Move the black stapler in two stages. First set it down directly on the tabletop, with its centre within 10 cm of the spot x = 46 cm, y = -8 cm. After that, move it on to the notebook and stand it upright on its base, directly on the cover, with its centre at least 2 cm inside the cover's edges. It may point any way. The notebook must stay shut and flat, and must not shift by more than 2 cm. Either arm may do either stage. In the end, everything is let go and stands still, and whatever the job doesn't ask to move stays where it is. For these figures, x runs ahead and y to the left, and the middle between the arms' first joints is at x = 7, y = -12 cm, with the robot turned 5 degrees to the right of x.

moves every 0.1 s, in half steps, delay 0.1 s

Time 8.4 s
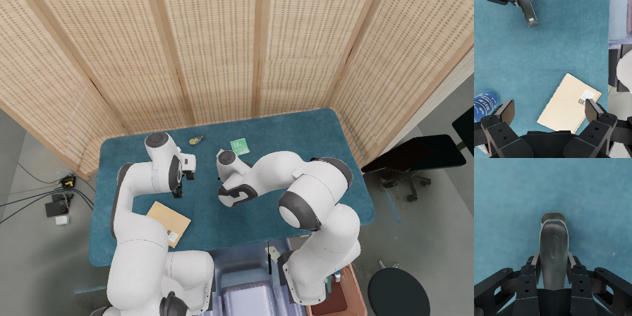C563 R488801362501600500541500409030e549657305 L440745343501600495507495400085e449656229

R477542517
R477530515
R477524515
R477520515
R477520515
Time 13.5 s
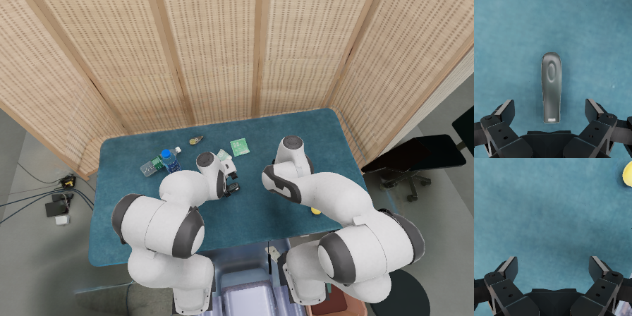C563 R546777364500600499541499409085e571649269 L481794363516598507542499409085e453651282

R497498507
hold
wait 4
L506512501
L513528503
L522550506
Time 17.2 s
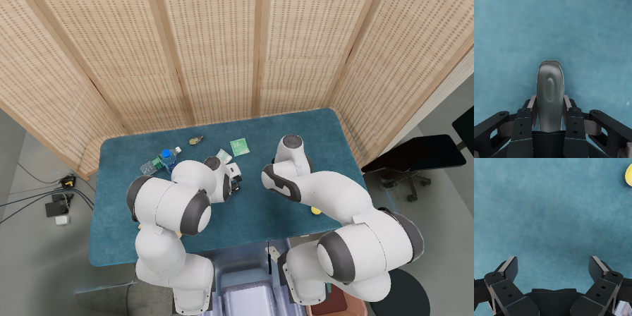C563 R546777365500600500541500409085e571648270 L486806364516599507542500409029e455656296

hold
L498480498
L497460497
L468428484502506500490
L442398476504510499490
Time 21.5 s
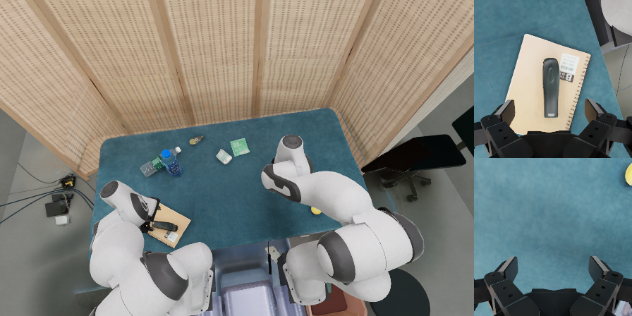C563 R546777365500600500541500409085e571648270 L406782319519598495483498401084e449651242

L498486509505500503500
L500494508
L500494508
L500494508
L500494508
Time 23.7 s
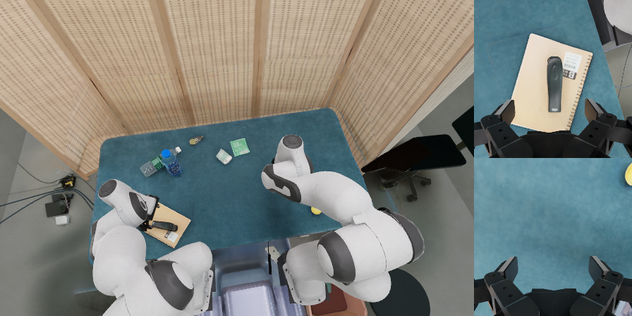C563 R546777365500600500541500409085e571648270 L405779320517598497484500401084e451652239

hold
hold
hold
hold
hold
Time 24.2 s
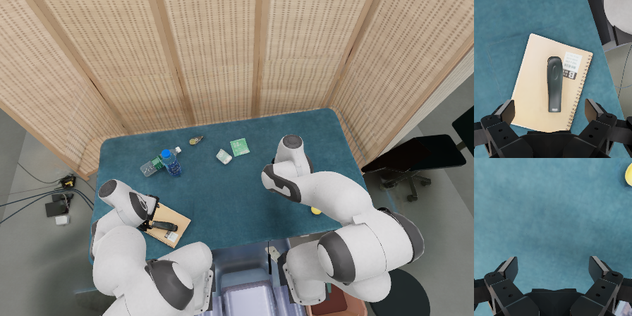C563 R546777365500600500541500409085e571648270 L405779320517598497484500401084e451652239

hold
hold
hold
hold
hold
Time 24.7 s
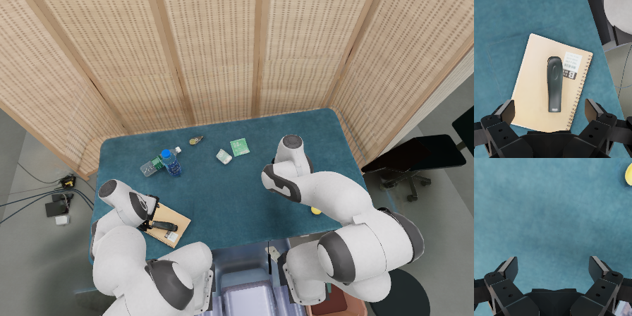C563 R546777365500600500541500409085e571648270 L405779320517598497484500401084e451652239

done
